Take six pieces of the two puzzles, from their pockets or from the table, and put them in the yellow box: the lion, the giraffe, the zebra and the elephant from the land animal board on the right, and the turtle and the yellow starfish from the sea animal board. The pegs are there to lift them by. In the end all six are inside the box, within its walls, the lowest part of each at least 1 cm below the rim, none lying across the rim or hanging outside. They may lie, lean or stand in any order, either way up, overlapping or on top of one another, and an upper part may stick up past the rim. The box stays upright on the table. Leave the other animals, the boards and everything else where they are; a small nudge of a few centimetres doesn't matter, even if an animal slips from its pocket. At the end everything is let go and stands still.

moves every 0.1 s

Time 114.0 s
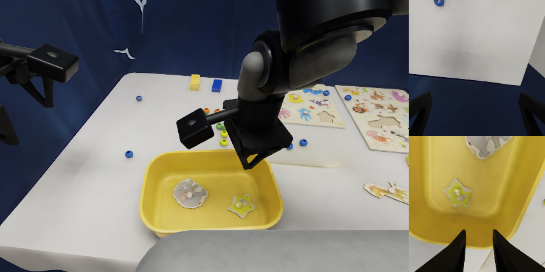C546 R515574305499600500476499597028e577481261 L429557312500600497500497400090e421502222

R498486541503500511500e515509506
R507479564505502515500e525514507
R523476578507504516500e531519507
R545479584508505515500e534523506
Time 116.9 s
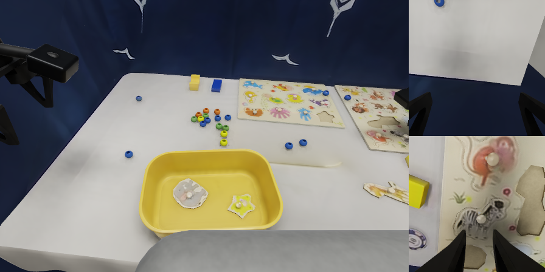C546 R629590340499600499493501600028e608508259 L429557312500600497500497400090e421502222

R500513501
R500511501
R500509501
R500509501
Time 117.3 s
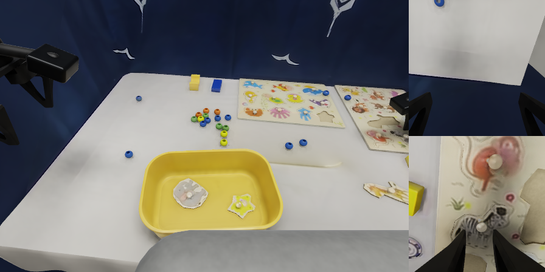C546 R629594340499600499493501600028e609509260 L429557312500600497500497400090e421502222

R500509501
R500510501
R501508501
R501505501
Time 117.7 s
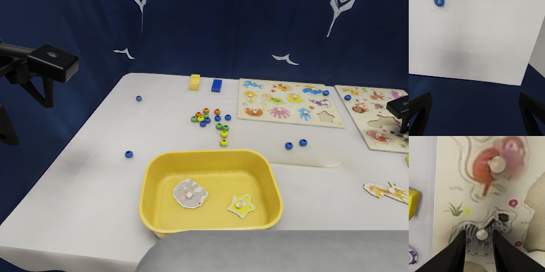C546 R629596340499600499493501600028e609509260 L429557312500600497500497400090e421502222

R501502502
R500502502
R500502502
hold
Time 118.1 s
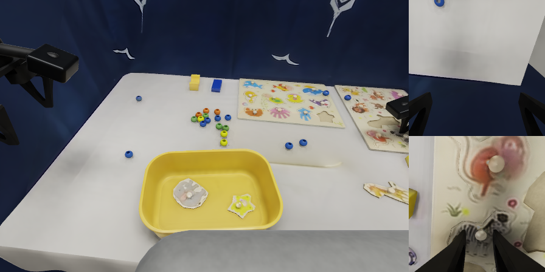C546 R629596340499600500493500600028e609510261 L429557312500600497500497400090e421502222

hold
hold
R500500500500500500472
R500500500500500500472
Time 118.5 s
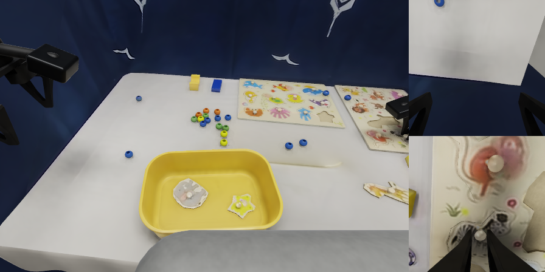C546 R629597340499600500493500600013e609510261 L429557312500600497500497400090e421502222

R500500500500500500484
R500500500500500500491
R500500500500500500491
R500500500500500500491
R500496500
R500491500
R500474499
R499458500
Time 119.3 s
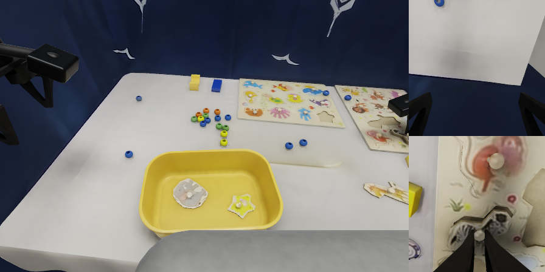C546 R629595340500600499493501600010e609509260 L429557312500600497500497400090e421502222

R500466501
R498483502
R496498498
R497501497
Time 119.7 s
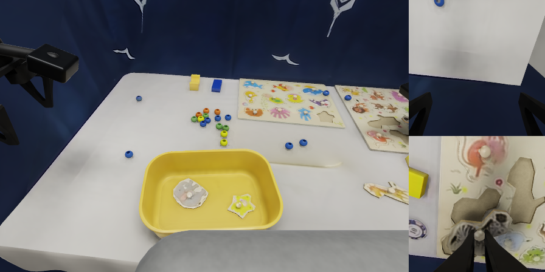C546 R631585341501600501494499600010e608506258 L429557312500600497500497400090e421502222

R497501497
R496500497
R497500498
hold
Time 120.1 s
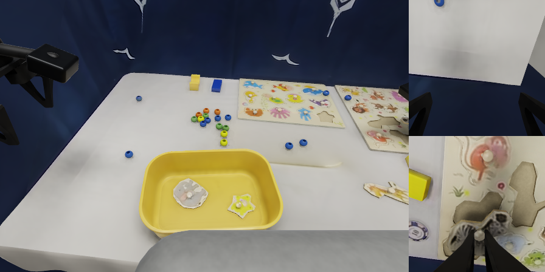C546 R630586341500600500493500600010e608506257 L429557312500600497500497400090e421502222

hold
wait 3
R491485497
R483471495
R476466496
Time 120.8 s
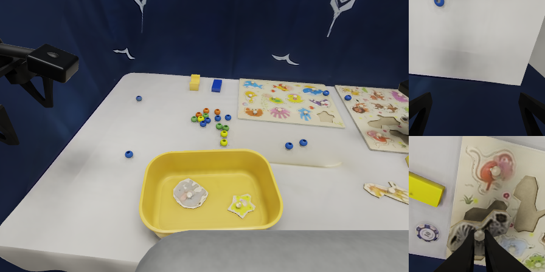C546 R626582338499600497492503600010e608505255 L429557312500600497500497400090e421502222

R475470496503500499491
R471482491
R469488489501499500491
R469489490
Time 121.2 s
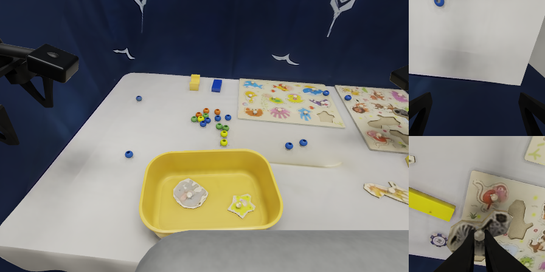C546 R613574335499600500490500600010e607501247 L429557312500600497500497400090e421502222

R468492491501499499491
R468495491
R467497490500499500491
R467497491
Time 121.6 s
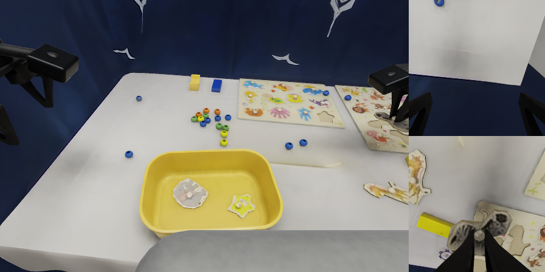C546 R598573330499600499488501599010e606500242 L429557312500600497500497400090e421502222

R468497491501499499491
R467498491
R466497492502499500491
R466497493
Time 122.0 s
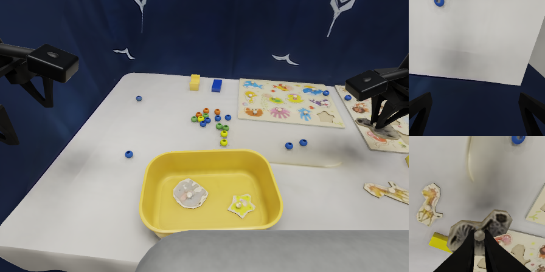C546 R585573325499600498487502599010e605499240 L429557312500600497500497400090e421502222

R465497493502498500491
R465498493
R464498493
R465499493502499499491
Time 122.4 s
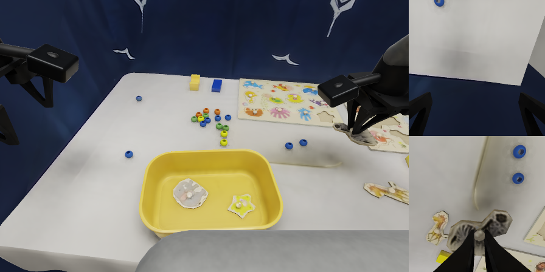C546 R572572322499600498485502599010e604498240 L429557312500600497500497400090e421502222

R465499493502498499491
R465499493
R465498493502498500491
R464497493502497499491
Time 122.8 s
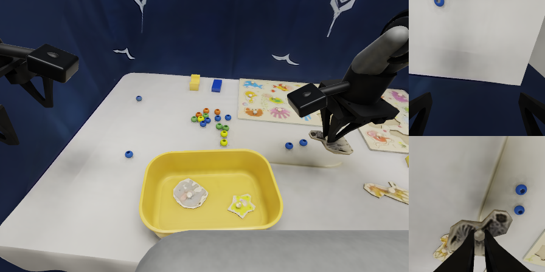C546 R557573316499600497483502598010e601495245 L429557312500600497500497400090e421502222

R464497494503498499491
R464498494502498499491
R465499493
R464498493502498500491e483487518
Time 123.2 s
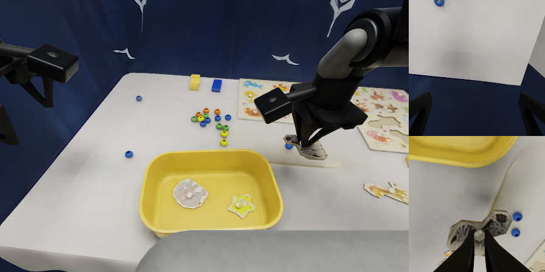C546 R542573313499600498481502598010e598492252 L429557312500600497500497400090e421502222

R464499492502497500491e480487517
R465498494503498499491
R465499494503499499491
R464499492502497499491
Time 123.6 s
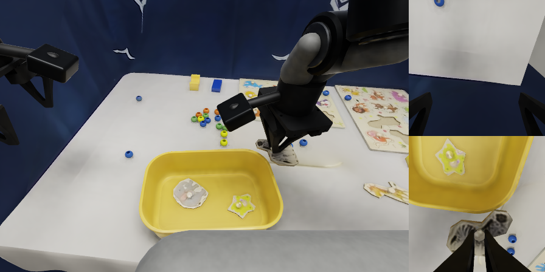C546 R528572309499600499478501598010e590488260 L429557312500600497500497400090e421502222

R466503490
R466505491e473492523
R472517494e473496525
R480526500
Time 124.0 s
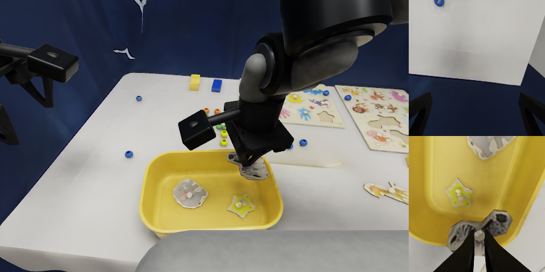C546 R515576304499600499476500597010e582487269 L429557312500600497500497400090e421502222

R493534503
R498537501
R501530503
R500522504
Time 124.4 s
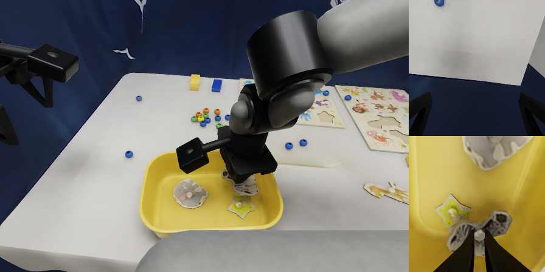C546 R514589304499600499476501597010e578491279 L429557312500600497500497400090e421502222

R500515505e493504508
R501511505e493501505
R499505505502499500521
R498500506503499500521
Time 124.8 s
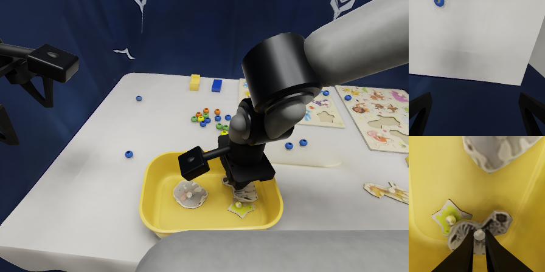C546 R515593303500600498476502597019e577492281 L429557312500600497500497400090e421502222

R500499506502500500517
R500499506
R500499506
R500499506
